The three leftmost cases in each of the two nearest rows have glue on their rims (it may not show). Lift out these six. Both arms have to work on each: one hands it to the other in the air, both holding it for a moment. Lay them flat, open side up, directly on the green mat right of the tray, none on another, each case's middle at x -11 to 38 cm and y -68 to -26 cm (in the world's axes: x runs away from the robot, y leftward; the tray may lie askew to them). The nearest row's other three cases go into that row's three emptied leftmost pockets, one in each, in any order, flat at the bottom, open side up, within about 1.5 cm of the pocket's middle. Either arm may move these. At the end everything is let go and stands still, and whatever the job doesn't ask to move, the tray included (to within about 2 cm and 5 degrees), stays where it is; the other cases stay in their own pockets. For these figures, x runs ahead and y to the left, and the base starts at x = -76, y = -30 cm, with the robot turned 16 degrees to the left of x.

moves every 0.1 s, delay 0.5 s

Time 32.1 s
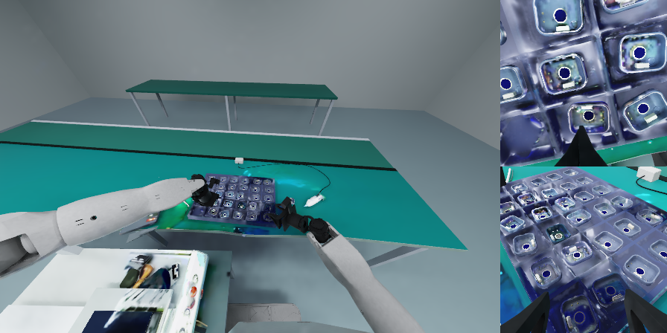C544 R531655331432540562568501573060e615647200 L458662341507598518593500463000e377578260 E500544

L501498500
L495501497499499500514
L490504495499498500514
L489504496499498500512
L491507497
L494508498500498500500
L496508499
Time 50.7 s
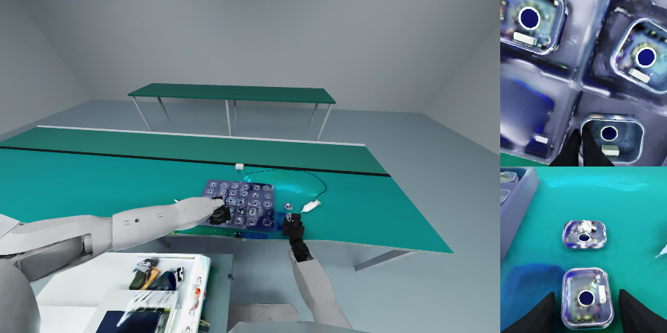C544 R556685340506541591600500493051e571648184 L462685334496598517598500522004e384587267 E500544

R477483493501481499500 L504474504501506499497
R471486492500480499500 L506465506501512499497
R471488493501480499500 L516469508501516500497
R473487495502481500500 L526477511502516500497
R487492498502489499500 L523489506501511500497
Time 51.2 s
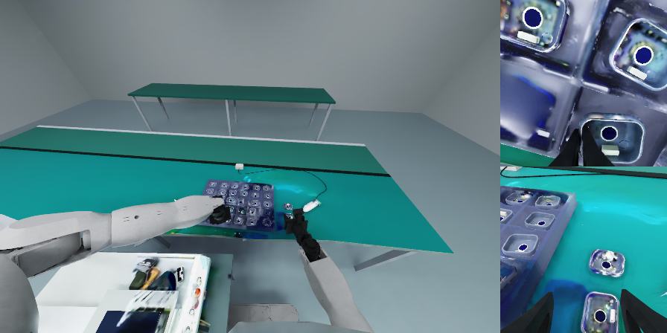C544 R552673338484540590599500517055e584646184 L462683334496599516598500522004e384583269 E500544

R484492497501489500500 L529494505500512499497
R475491494501484500500 L533496506500515499497e516517509
R479493495501487500500 L524497505500510500497e512519503
R486491501502488499500 L527499504500511500497
R479491499502485500500 L530505500499515501497
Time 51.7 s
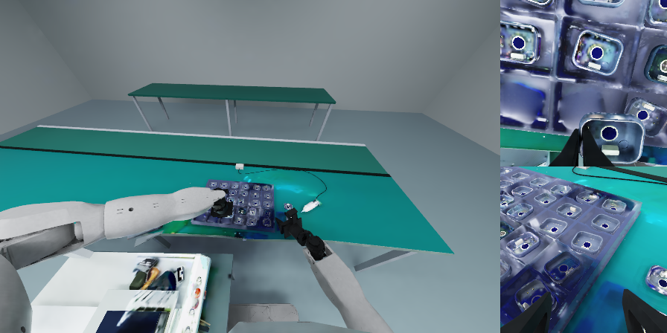C544 R539669334456541580588501548057e598644188 L468671336499599517600500502004e384578273 E500544

R482493499502488500500 L523501504500511500497e514510508
R485495503501490500500 L526496505500510499497e514509509
R481497504501488500500 L525497505500511499497
R480498503501488500500 L521501503500511500497
R490495506502494500500 L516499502500506500497
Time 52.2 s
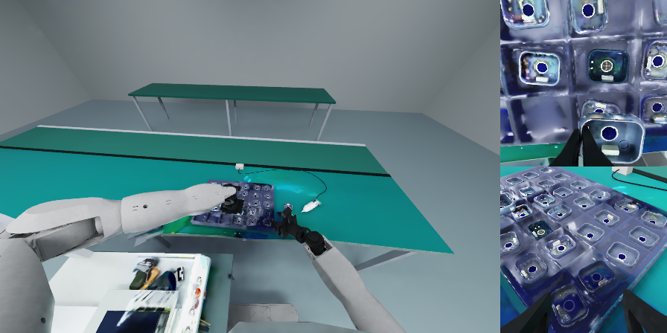C544 R529666331439541568575501567057e605643194 L481669339503599517598500481004e390582278 E500544

R492497506502495500500 L513498503500505500497
R490499505501494500500 L511498505501506500497
R489502504500495500500 L511498505501506500497
R491499505501496500500 L511498503500505500497
R492498505501496501500 L510498503500504500497
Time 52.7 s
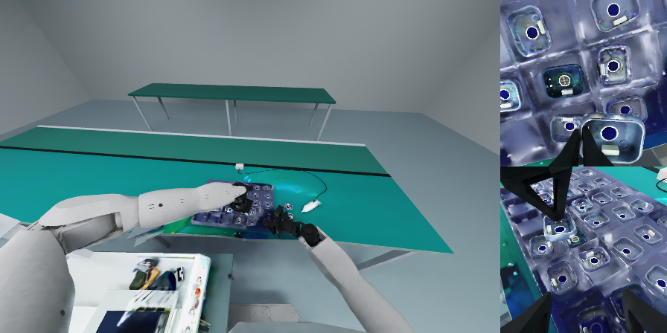C544 R520665331427541555560501580057e609643204 L492669340507599515593499463004e397585282 E500544

R492499504501496501500 L508498504501503500497e507494509
R492500504501497500500 L508498503501503500497e506493508
R491499503501497500500 L508497505501504500497
R492498502 L507496505
R495498501 L503498503
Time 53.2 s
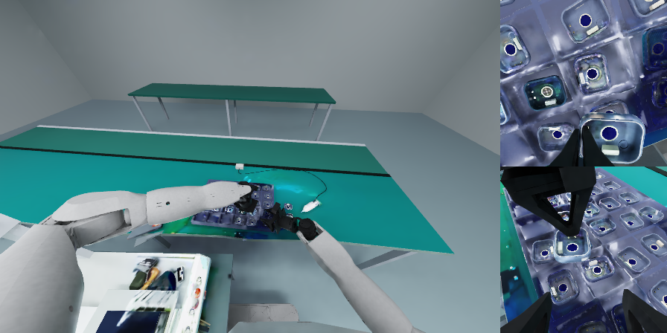C544 R517666333423541549554501584057e609643210 L498668341509599515589499455004e401585285 E500544

R497498499 L501499502
R497499499 L500499502
R497499499 L500499502
R497499499
hold
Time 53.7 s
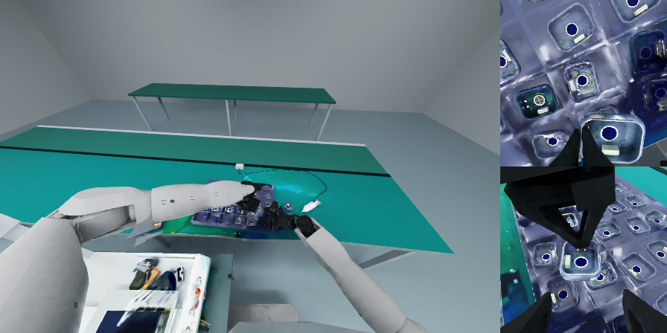C544 R515666335421541546551501586057e609643214 L501668342509598515587499451004e403583288 E500544

hold
hold
hold
hold
R493502504500498500500
R487502507
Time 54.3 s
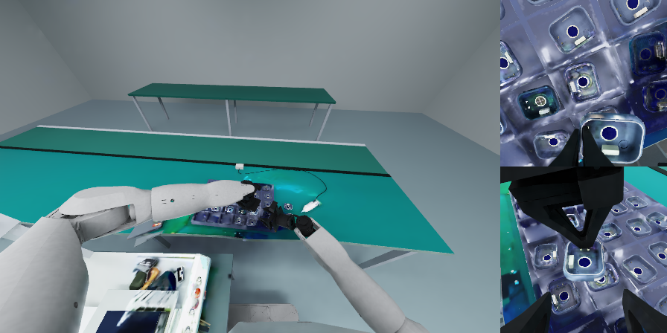C544 R514666335421541546551501586057e608643214 L501668342509598515587499451004e403583288 E500544

R486501510501498500500
R489500508
R492501506500498500500
R494502505
R494502506
R494501505
R493501504500499500500
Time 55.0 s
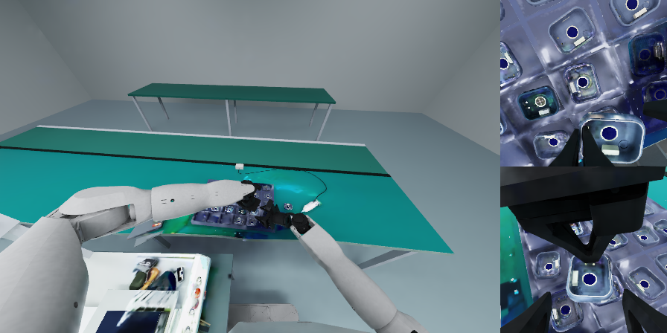C544 R509666337420540544548500588057e606643218 L501668342509598515587499451004e403583288 E500544

R496502502
R499502503500500500476
R500501502500500500476
R500502501500500500487
R500501500500500500494
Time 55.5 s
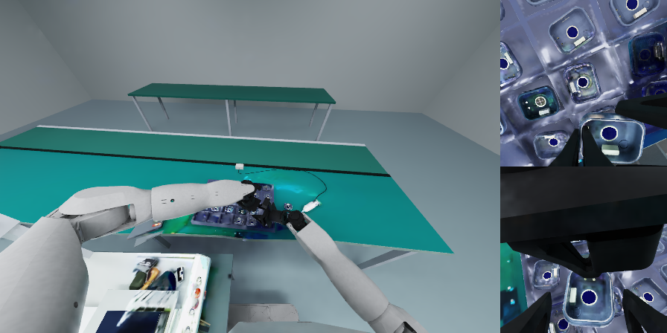C544 R506666339419540542546500589057e604644221 L501668342509598515587499451004e403583288 E500544

R500501500500500500494
R500501500500500500494
L500500499500500500515
L500499499500500500515
R508509499500503500490 L493493501500499500513
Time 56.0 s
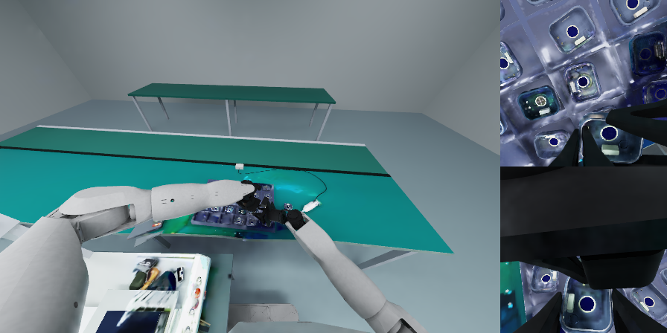C544 R505666340418540542546500589040e603644222 L501668342509598515587499451004e403583288 E500544

R516516499500506500490 L486486503500498500500
R528515498499512500504 L475487505500496500500
R536513495498516500500 L464493509500494501500
R526507494499512500500 L471500505500496501500
R523506493499511500500 L471504504500496501500
R529505495499514500500 L466505504500495500500
R528502498499512500500 L470505504499495500500
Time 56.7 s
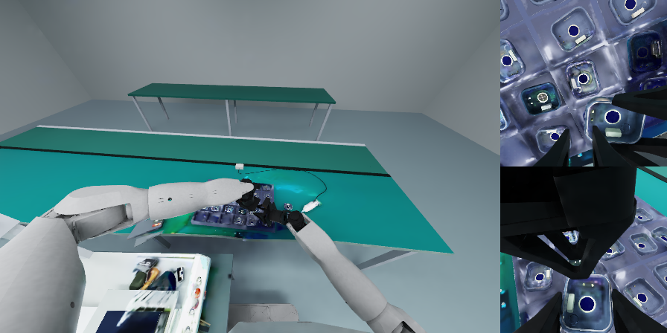C544 R508668341421539547551499586040e603644220 L499664343510598515588498452018e401581287 E500544

R525506494498512500500 L465505505500495501500
R527506494499514500500 L464505506500494500500
R525503495499512501500 L469505504500495500500
R525506494499512501500 L465507505499495501500
R530505495499515500500 L463506506499494501500
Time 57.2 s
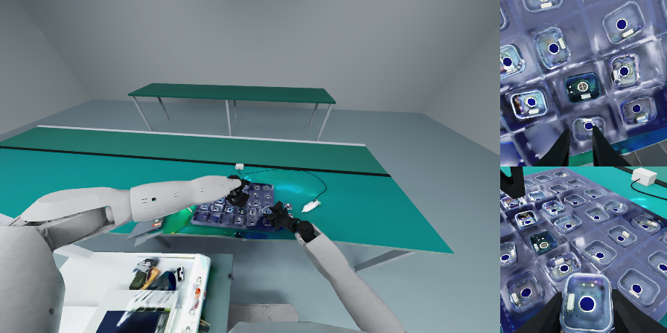C544 R524669340435539565570499571040e604645206 L485663346508598516591499458018e393578282 E500544

R526503496499513500500 L469505505500495500500e488504485
R523505494499512500500 L466506505500495500500e487505483
R530505496499514500500 L463509502499495500500
R526503497499512501500 L467509500498495501500
R526505496499512501500 L464507503499494501500
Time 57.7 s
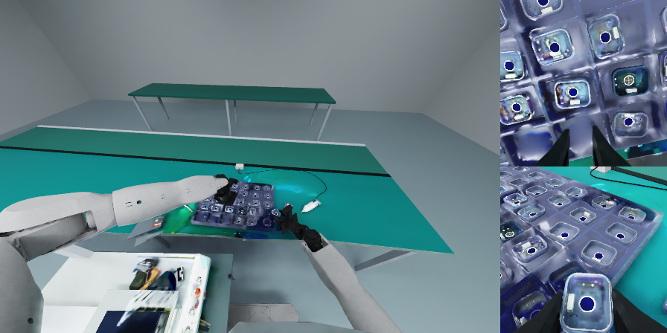C544 R537671339451540578584499554040e601645195 L471665349507598517594499466018e386577276 E500544

R530505496499515500500 L464506505500495501500
R525503496500513500500e480502485 L469506503500496501500
R524505495499512501500 L465507504499495501500
R529506496499514501500 L464507504499494500500
R527505497500513500500 L468506504500495501500
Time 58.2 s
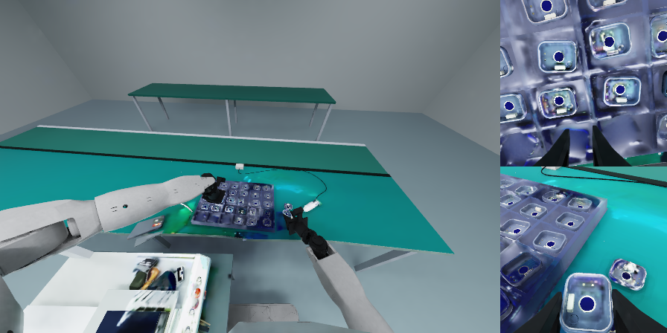C544 R550672338469540586594499534040e595645186 L456666352506598517596499474018e381576270 E500544

R522512496500513500500 L468509503500495501500
R522518497500514500500 L472512503500495500500
R517519496499512501500 L474513502499496500500e497508491
R509519497499507501500 L483514500499497500500e499510494
R504518499499503500500 L489518497
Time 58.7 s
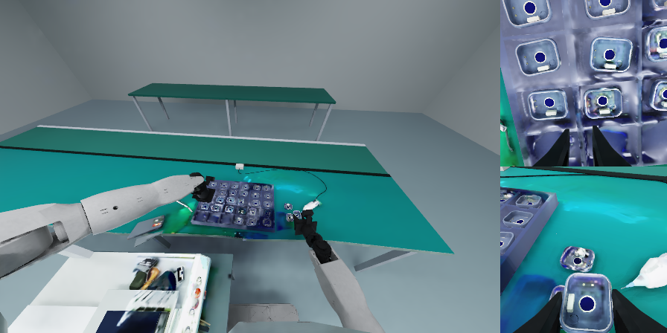C544 R565673337491540591599499510040e586645181 L441668355504598518598499481018e377575266 E500544

R503516500 L495518495
R504514499500502499500 L495514497
R503511499 L498510500500499500500
R502509500 L499509500
R502509500 L499509500
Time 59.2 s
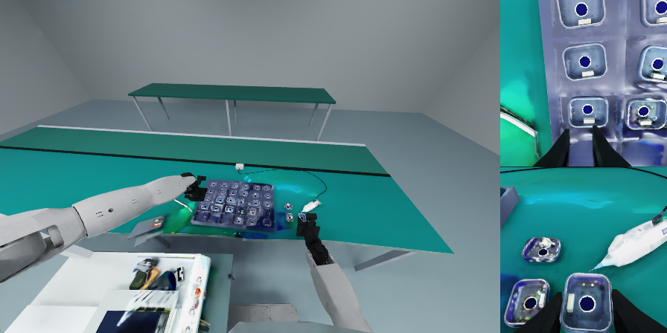C544 R571680336506540592600501493040e578646179 L430672358503598518599499487018e376577263 E500544

R502508500500501500500 L498509499
R502508500 L497510499
R501506500 L498508499500499500500
R501505500 L499505499
R501504499 L501503499
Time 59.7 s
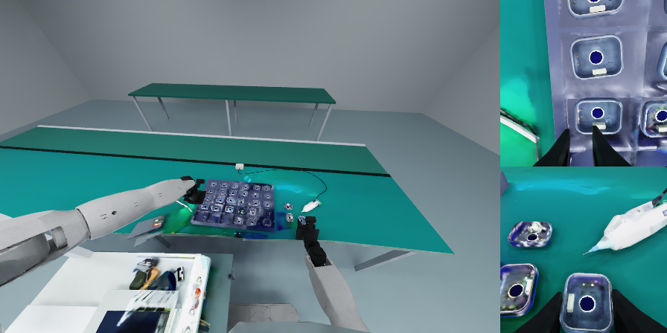C544 R573686335508540591600500491040e577646179 L428677357502598517599500488018e376578262 E500544

R501504499 L501502499
R501504499 L500502499
R501505498 L500502499
R501504499 L500502499
R501504499
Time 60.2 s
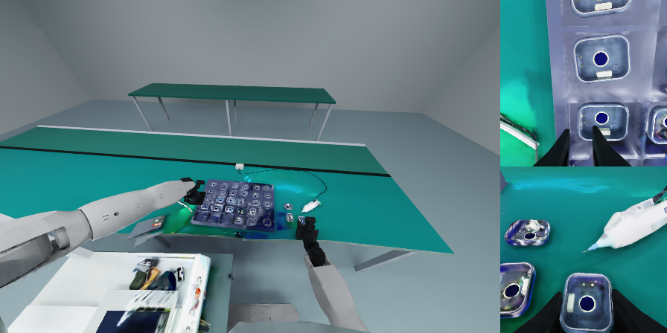C544 R573687336509539592600500491040e577646179 L428679357502598518599500489018e377579262 E500544

R501503499
R501503499
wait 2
L500502500
L501503500
L501506500
L501508500
L500508500
L499508500
L499508500
L499508500
L500509500
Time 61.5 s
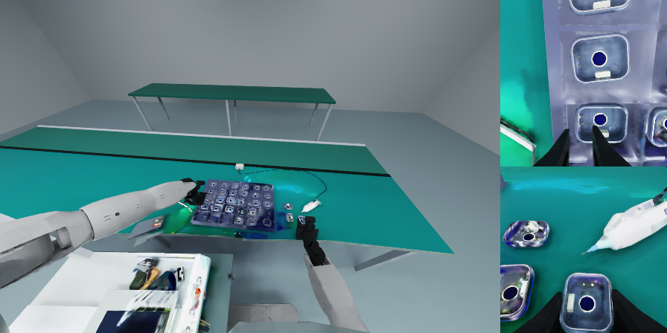C544 R573687337509539592600499491040e577646180 L428680357502598518599499489018e377580263 E500544

L500509500
L500508500
L500505500
L499502501
hold
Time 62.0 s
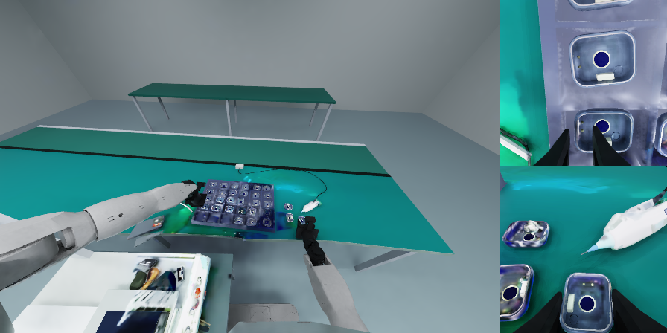C544 R573687337509539592600499491040e577646180 L428683357502598518599499489018e378581263 E500544

hold
R500500500500501500514 L499501501500501500482
R500500500500501500513 L499500500500502500482
R499484501500497500508 L499500498500502500494
R497467501501494500500 L499499496
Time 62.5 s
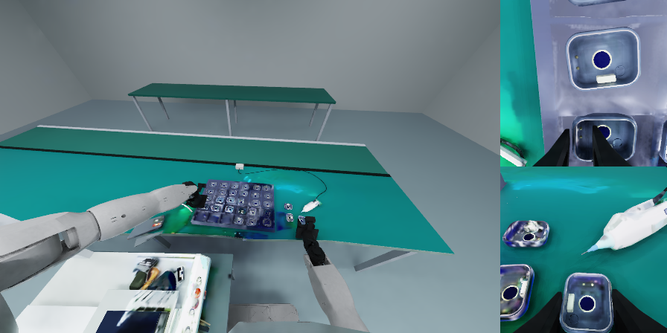C544 R573687337509539592600499491040e577646180 L428686357502598517599499489018e379582264 E500544

R499472501502496500500 L499500496
R495475501502492500500 L500496498
R487476499500486500500 L498492500
R480472498501483499507 L499488500
R476475499502483498507 L498485501
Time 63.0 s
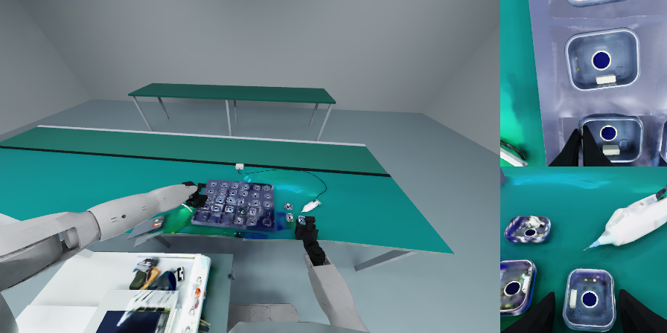C544 R572685336507541591600500493051e578646180 L428686357503598518599499488004e379582263 E500544

R472484498501484499505 L504475501501502500497
R473489498501485500500 L510467500501504500497
R480490501502489500500 L512469500500504500497
R482491501502490500500 L520481499500504500497
R481491500501490500500 L530491496500505500497
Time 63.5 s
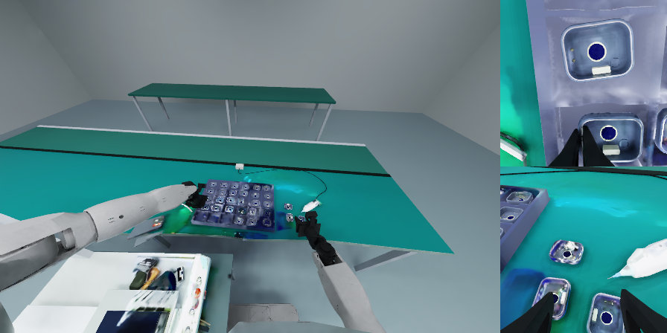C544 R566673335488541591599500513055e588644179 L429684355503599517599499487004e378581263 E500544

R478491500501489500500 L539495492500506499497
R486492501502493499500 L532498494500505499497
R486493501502493499500 L531499495500505499497
R481493500501490500500 L531499495500505500497
R477493499501488500500 L538498493500506500497
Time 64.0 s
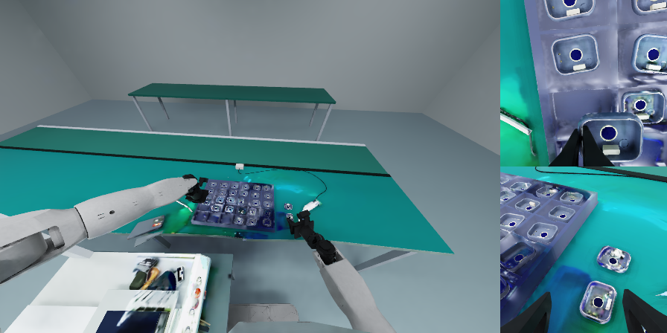C544 R554670333468541585594501535057e597643181 L434672356502598518598501483004e376577263 E500544

R488493502502493499500 L532498494500505499497
R488493502502493499500 L533498495500505498497
R481494500501490500500 L532498495500505499497
R477494499501489500500 L537498494500505500497
R487493503502493500500 L530499494500504499497
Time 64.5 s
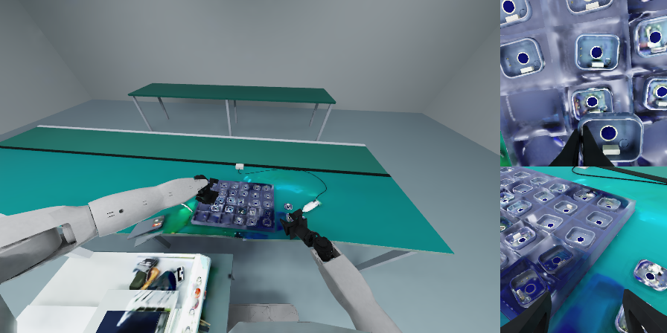C544 R544668332453541578586502551057e602643186 L448671353503598517597501475004e380579267 E500544

R487494503502493500500 L533498494500505499497
R482495501501490500500 L533498494500505500497
R478495501501489500500 L538498494500506500497
R487493504502493499500 L532497495500505499497e513498515
R487494506502493499500 L532496495500505499497e514498515
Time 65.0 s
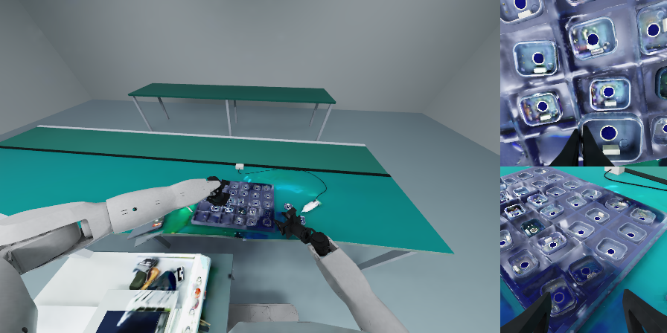C544 R535666331442540571578501563057e607642192 L464670350505598516595500468004e385581272 E500544

R481496505501490500500 L534494497501505499497
R479498505501490500500 L536494498501505499497
R487494507502494500500 L531497496500505499497
R490495508503495500500 L526497496500504499497
R489498507502495500500 L521497497501503500497
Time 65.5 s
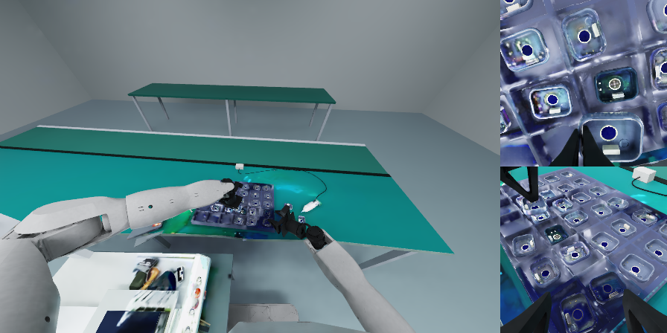C544 R527664332432540561567501574057e609642200 L479670346507599515592500460004e392583278 E500544

R489501506501495500500 L518498498500503500497e510496511
R491498506501496500500 L516498498e509495510
R493496507502497500500 L515496500501503499497
R494497505e494503506 L512496502
R494498503502498500500e494503504 L509498501
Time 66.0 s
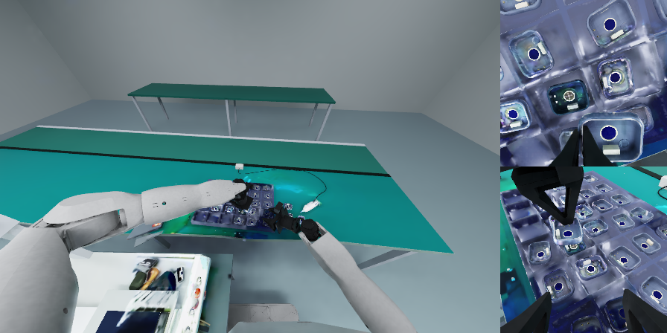C544 R519664333425540552557501582057e609643208 L492669345508599515589500455004e398584284 E500544

R492497503 L509498500
R493497504501498501500 L510498499500502500497
R494498504 L509499499
R495497503 L506499501
R497497501 L502499501
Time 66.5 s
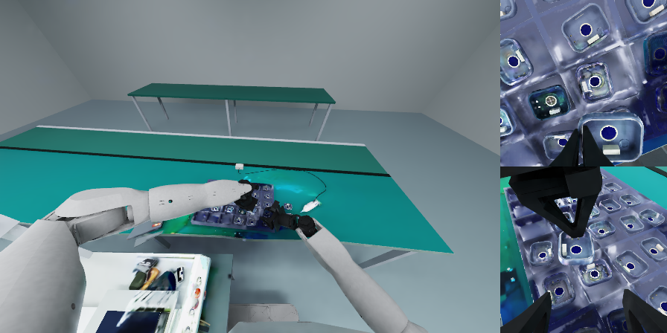C544 R516665335422541548553501585057e608643213 L498669344508599515588500452004e402583287 E500544

R498497500 L499499502
R498498500
hold
hold
hold
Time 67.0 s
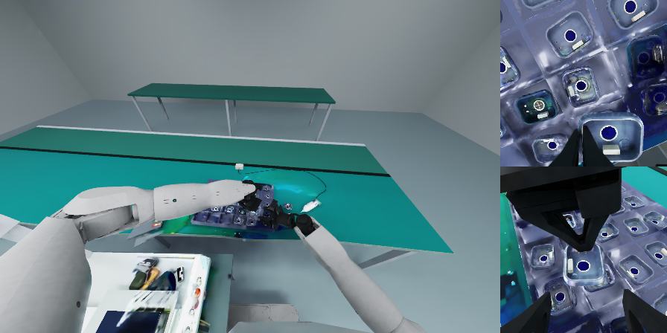C544 R514666336421541546551502586057e607643214 L502668343509599515587500450004e404584288 E500544

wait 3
R493501504500498500500
R488502507
R487501509
R490501507501499500500
R492503505
R494503505
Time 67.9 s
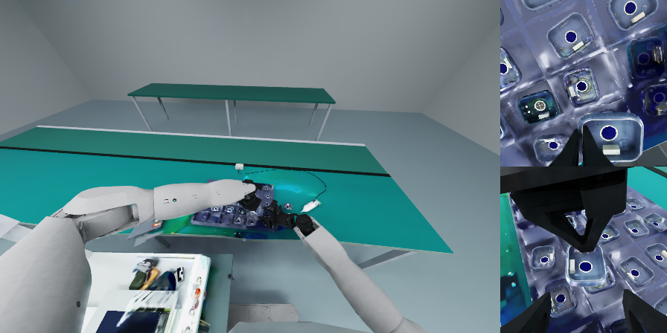C544 R514665336421540546551501586057e606644214 L502668343509599515587500450004e404584289 E500544

R495502505500499500500
R494502504
R495502504
R496501503500499500475
R497501502500499500475
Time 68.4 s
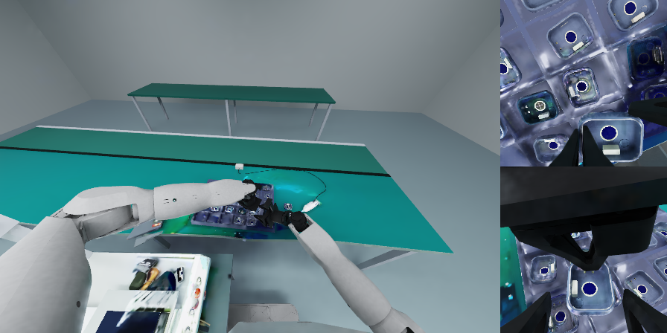C544 R508666339420540544548500588057e603644219 L502668343509599515587500450003e404584289 E500544

R500501501500500500487
R500501500500500500494
R500501500500500500494
R500501500500500501494
R500501500500500501504
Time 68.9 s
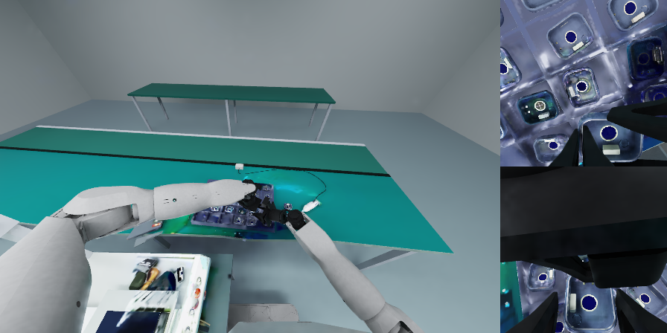C544 R506666340419540543547500588043e602645221 L502668343509599515587500450003e404584289 E500544

hold
hold
hold
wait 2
L501501500500500500516
L501500500500500500516
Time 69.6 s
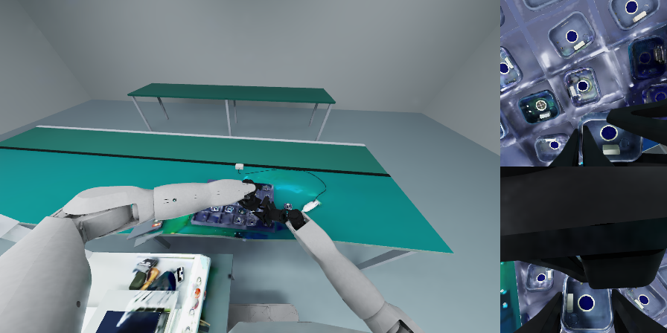C544 R506666341419540543547500588039e601645221 L501668344508599515587500450003e404583289 E500544

R509508499499503500500 L495494501500499500512
R519516499500506499500 L489487502500498500500
R531515498500511499500 L483488504501497500500
R537512495499513499500 L477493507501496501500
R536508495499512499500 L479498504500496501500e488492495
R534507494499512499500 L478501503500496501500
R536506495499514499500 L475502505500496500500
R533504496499513499500 L474503505500495500500
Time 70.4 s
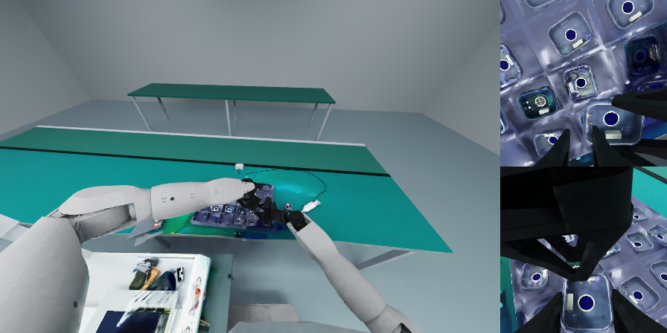C544 R509668341421538548552500586039e602645219 L501665343510599514587498451018e403582288 E500544

R532507494498512500500 L471504505500495501500
R535506494499513500500 L472505505500495501500
R532505495499513500500 L474504505500495501500
R532506494499513499500 L472505506501494501500
R534505495499513500500 L472505505500494500500
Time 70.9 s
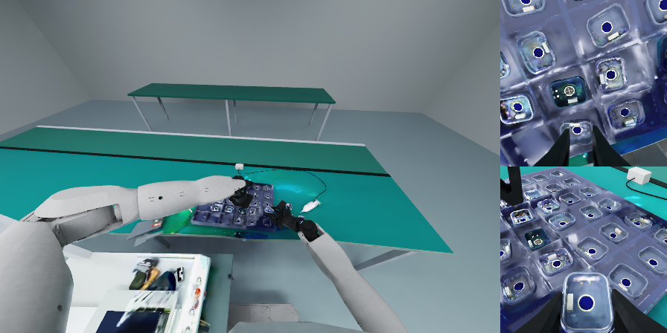C544 R528670341435539565570499571039e604645205 L490664345509599515590498457018e396579285 E500544

R532504496500512500500 L473506504500495500500
R532505495499513500500 L471506505500495501500e489506486
R533504495499513500500 L471506505500495501500e489507486
R531503495500512500500 L473509501499495501500
R532505496499513499500e486501484 L471510500499496502500
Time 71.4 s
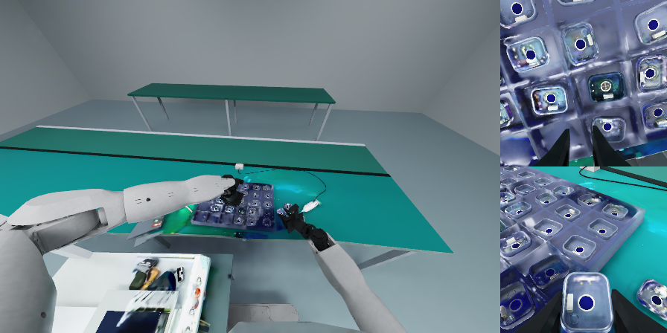C544 R544671340451539578584500554039e603644194 L479665348507598516594499465018e391578280 E500544

R535504496499514500500 L471508502499495501500
R530503496500512500500 L473506504500495501500
R531505495499512500500 L471507503500495501500
R535504496499514500500 L472508503499495500500
R533502497500513500500 L473508503499495501500
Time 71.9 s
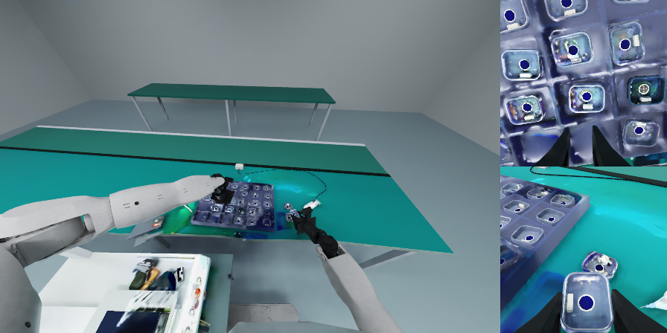C544 R561672339469540587594500533039e599644185 L467666351506598518596499473018e385578274 E500544

R527511496500512500500 L475511504500495501500
R528517496500513500500 L481514503500496500500
R525519497499513500500 L483515501500497501500e498510493
R514513498499507500500 L488510500e499509494
R504512499 L493513497
